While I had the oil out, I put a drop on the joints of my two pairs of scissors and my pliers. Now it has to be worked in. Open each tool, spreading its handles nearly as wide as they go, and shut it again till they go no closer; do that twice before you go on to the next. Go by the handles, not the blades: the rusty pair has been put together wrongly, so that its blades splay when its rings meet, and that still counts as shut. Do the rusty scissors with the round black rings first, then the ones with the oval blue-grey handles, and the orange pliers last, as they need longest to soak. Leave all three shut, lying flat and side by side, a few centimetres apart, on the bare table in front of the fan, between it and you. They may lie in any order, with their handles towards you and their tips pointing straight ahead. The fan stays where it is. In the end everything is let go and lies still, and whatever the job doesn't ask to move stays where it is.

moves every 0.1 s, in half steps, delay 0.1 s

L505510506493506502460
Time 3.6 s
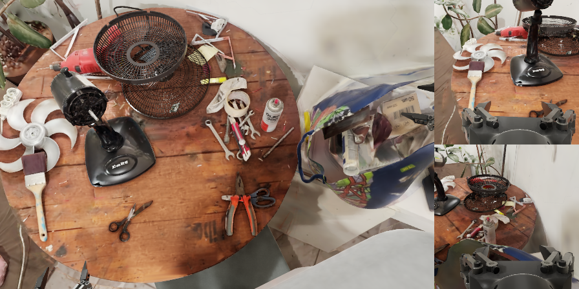C568 R617680351435558550559496581090e650660227 L410719259485556582598502517089e468678126

L507520512486510504460
L511532520478518504463
L513540525474522505483e366470508
L515542527472524508494e311410511
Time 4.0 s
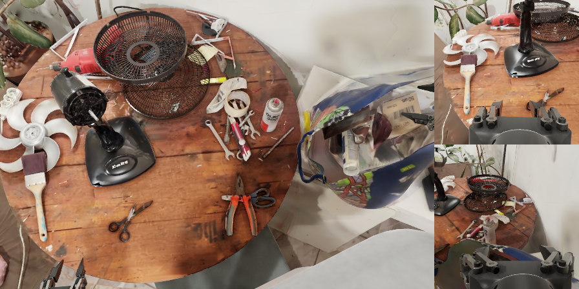C568 R617680351435558550559496581090e650660227 L412724262492566574600506506043e450672128

L518548524469524507500
L520552518467524507500
L516552517469524507500
L516550517469524507500
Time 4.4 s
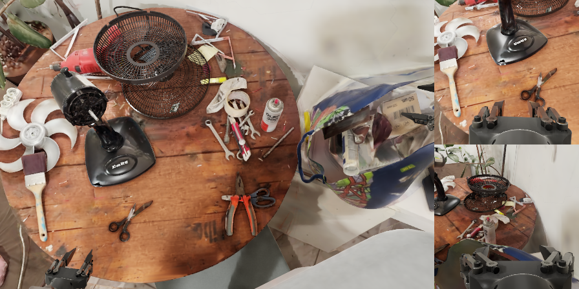C568 R617680351435558550559496581090e650660227 L415733268499580560599510487043e413650141

L511548520469524507500e374400644
L511548520469524507500
L508548521468524509500
L506546521470524510500
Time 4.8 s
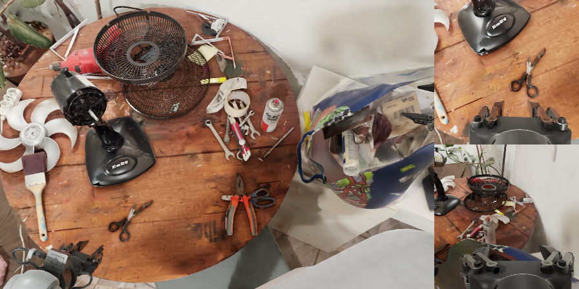C568 R617680351435558550559496581090e650660227 L419742272504592540594510468043e391631172

L506546523471524508500
L506546523471522508500e493432686
L505540525474520509500e510440676
L498526514483514508500
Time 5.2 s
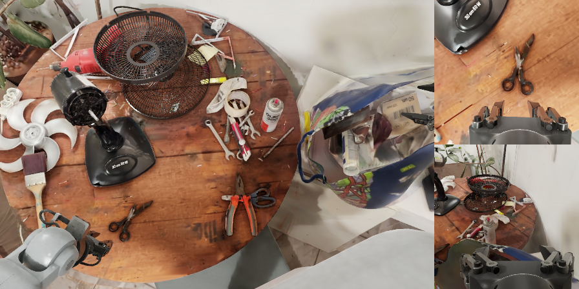C568 R617680351435558550559496581090e650660227 L421751277504598520587507451043e386618206

L500524508486510504500
L504524507485510502500e526474593
L504518514487510502500e534466598
L495514511490508505500
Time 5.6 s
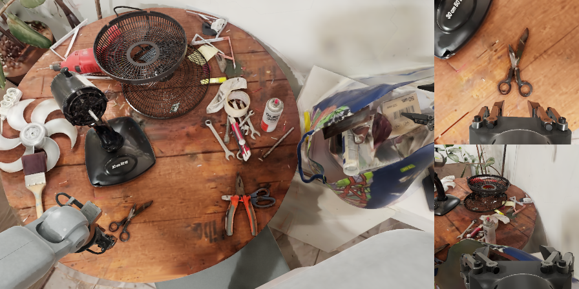C568 R617680351435558550559496581090e650660227 L423755279503599510583503444043e390612225

L496512505493506504500
L501512502493504502500e531480557
L503510505493504502500e537472565
L494508505493506504500
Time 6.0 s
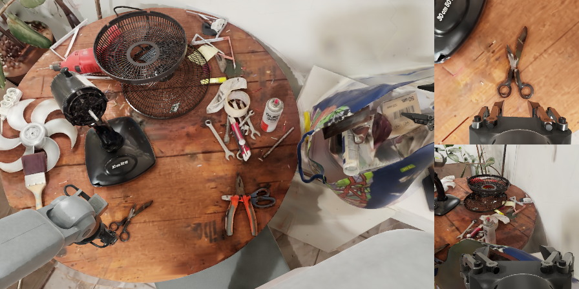C568 R617680351435558550559496581090e650660227 L423757280501600505581502441043e396609237

L496510505493506502500
L499508502496504501500e534484548
L499504502e529482536
L492500498
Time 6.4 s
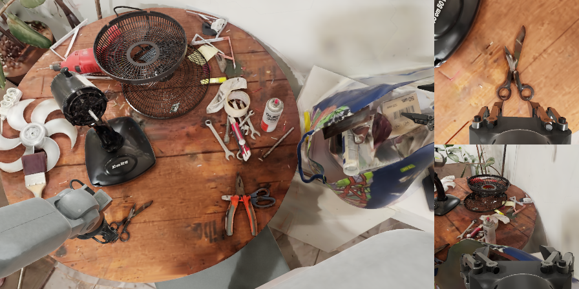C568 R617680351435558550559496581090e650660227 L423758281501600502579500438043e401606245

L495500496
L500500500
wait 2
L505518504
L508530509
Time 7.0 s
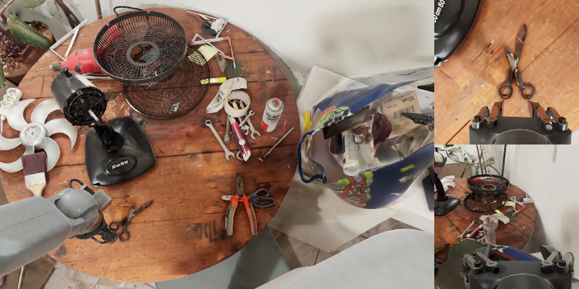C568 R617680351435558550559496581090e650660227 L423760281501600502579500439043e403606247

L507526506e527508542
L504522507e533500543
L496520505
L498520501
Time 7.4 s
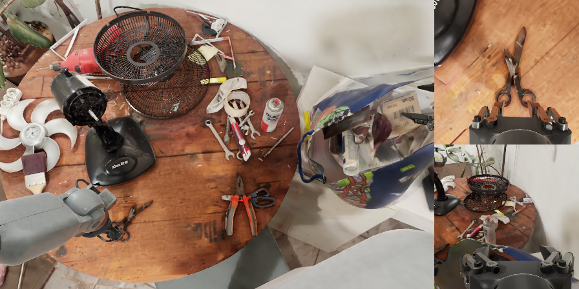C568 R617680351435558550559496581090e650660227 L424765282501600502579500439043e406608253

L501516502
L503514503e520502525
L501512502e524500526
L494512498
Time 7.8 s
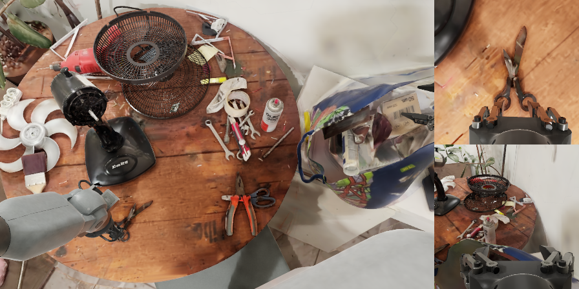C568 R617680351435558550559496581090e650660227 L425767283501600502579500439043e408610256

L494512498
L499512502
L499508502
Le508500509
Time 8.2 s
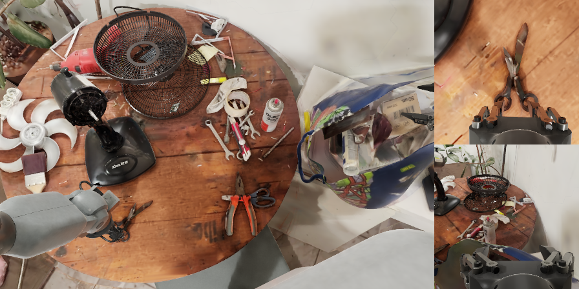C568 R617680351435558550559496581090e650660227 L425769282501600501579500439043e409611258

Le508498509
hold
hold
hold
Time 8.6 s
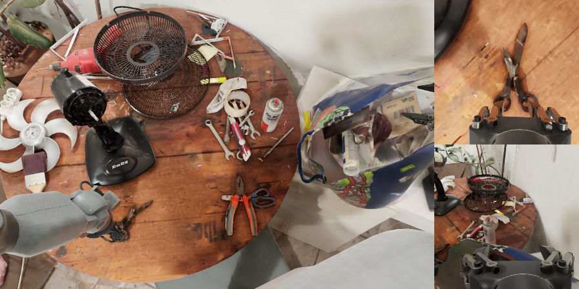C568 R617680351435558550559496581090e650660227 L425770283501600501579500439043e410611259

hold
L499502502500500500540
L501504504500500500540
L503506503500500500536
L508508502498500499517
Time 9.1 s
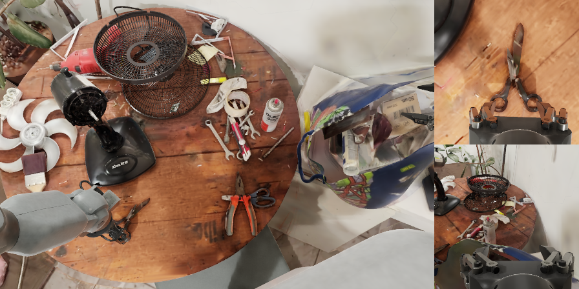C568 R617680351435558550559496581090e650660227 L425770283501600502579501439083e410611259

L506506502498500499506
L506506502
L506504502
L506502502
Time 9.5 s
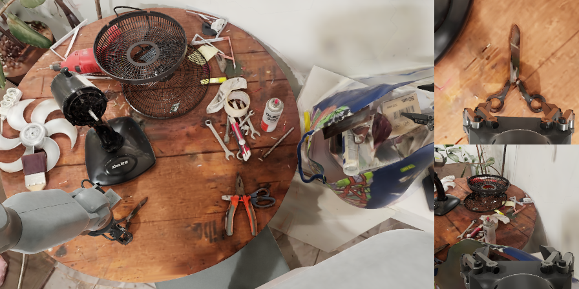C568 R617680351435558550559496581090e650660227 L425770283500600501579500439088e411611260

L504502501
L504502501
L506502502
L506502502
L504502501
L504502501
L506502502
L506502502
L504502501
L504502501
L506502502
L506502502
L504502501
L504496499502500501460
L502490499502500501460
L502494494501500498460
L498500493499500498460
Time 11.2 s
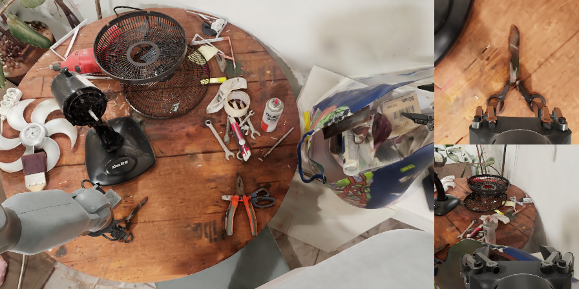C568 R617680351435558550559496581090e650660227 L425769284500600502579501439046e411611259

L497504491498500499460
L496504493500500500468
L498504493500500500485
L500504494498500499492
